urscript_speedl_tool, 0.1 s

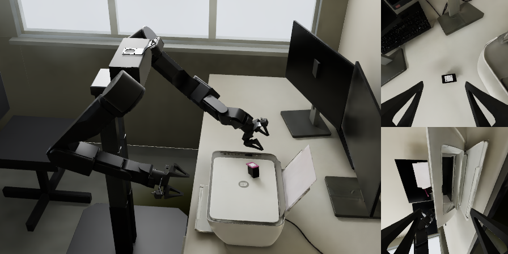R -27 1180 1321, 96 24 -11, -24 97 3, 98. L 326 1165 1591, 73 68 -11, -39 27 -88, 84. Base. Camera 1310, 0 56 83, 100 0 0

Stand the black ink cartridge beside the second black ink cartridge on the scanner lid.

speedl(in_tool([0.000, 0.000, 0.000, 0.00, 0.00, 0.00]), a=5) # right
rq_move(1) # right
speedl(in_tool([-0.030, 0.025, 0.044, 0.08, 0.03, -0.13]), a=5) # left
rq_move(40) # left
set_base([0.000, 0.000, 0.00])
